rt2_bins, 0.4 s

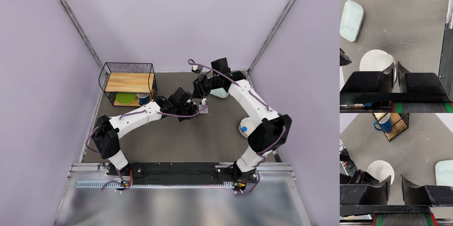R 373 -68 220, 27 71 -65, 84 -51 -21, 31. L 263 -46 161, 18 -65 -74, -98 -7 -18, 9. Camera -104 20 854, 49 6 -87, 5 -100 -3

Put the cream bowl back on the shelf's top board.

0 119 87 149 128 119 110 57 136 165 139 126 127 141 255
